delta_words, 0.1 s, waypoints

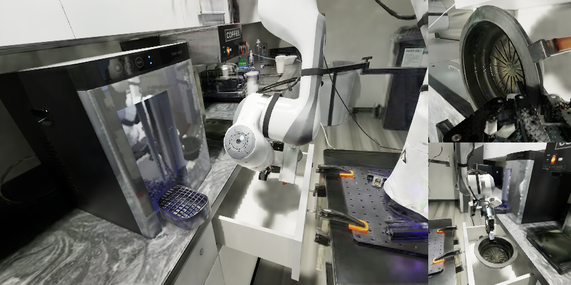R 139 432 610, 35 65 67, -31 76 -58, 15. Camera 626, -7 46 88, 99 14 0

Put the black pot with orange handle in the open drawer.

R left 5 down 40 away 2 tipaway 1 ccw 3 tipright 1 close 14
